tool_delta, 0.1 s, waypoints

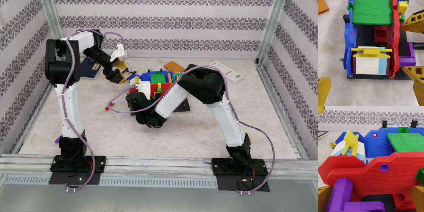R -67 732 847, -4 21 98, 100 -1 4, 88. L -158 662 912, 70 71 7, 11 -1 -99, 92. Camera 820, 0 69 73, 100 0 0

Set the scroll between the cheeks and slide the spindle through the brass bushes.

R494484490510497498499 L499499500500500500501
